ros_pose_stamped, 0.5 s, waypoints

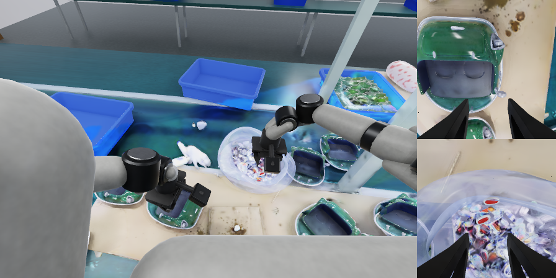R 483 -129 97, -9 -1 -100, 13 99 -2, 39. L 330 164 121, -3 4 -100, -95 31 5, 39. Base. Camera 62 58 651, 70 0 -72, 0 -100 0
right_pose: {position: {x: 0.4833, y: -0.1288, z: 0.0970}, orientation: {x: -0.065, y: -0.997, z: 0.006, w: 0.043}}
right_gripper: {position: 0.0387}
left_pose: {position: {x: 0.3300, y: 0.1637, z: 0.1211}, orientation: {x: 0.585, y: -0.811, z: -0.028, w: 0.002}}
left_gripper: {position: 0.0388}
base: {forward: 0.0000, left: 0.0000, turn_left: 0.000}

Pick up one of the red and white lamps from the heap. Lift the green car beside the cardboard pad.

right_pose: {position: {x: 0.4781, y: -0.1248, z: 0.0555}, orientation: {x: -0.058, y: -0.997, z: 0.005, w: 0.041}}
right_gripper: {position: 0.0384}
left_pose: {position: {x: 0.3149, y: 0.1719, z: 0.0867}, orientation: {x: 0.588, y: -0.808, z: -0.034, w: 0.005}}
left_gripper: {position: 0.0383}
